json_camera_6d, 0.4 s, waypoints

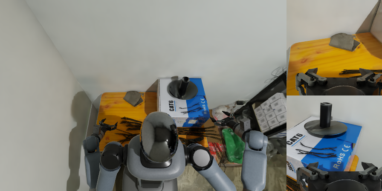R 507 130 1070, -31 -36 88, 91 -36 18, 103. L -253 200 1233, 26 -35 90, 95 24 -19, 102. Camera 1338, -1 -50 -87
{"right": {"position": [0.507, 0.130, 1.070], "rotation": [-0.255, -0.861, -0.439, 0.915, -0.362, 0.180], "gripper": 0.103}, "left": {"position": [-0.253, 0.200, 1.233], "rotation": [0.149, -0.905, -0.399, 0.953, 0.239, -0.186], "gripper": 0.102}}

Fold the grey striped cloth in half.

{"right": {"position": [0.507, 0.130, 1.070], "rotation": [-0.255, -0.861, -0.439, 0.915, -0.362, 0.180], "gripper": 0.103}, "left": {"position": [-0.236, 0.136, 1.303], "rotation": [0.225, -0.920, -0.321, 0.933, 0.298, -0.199], "gripper": 0.075}}
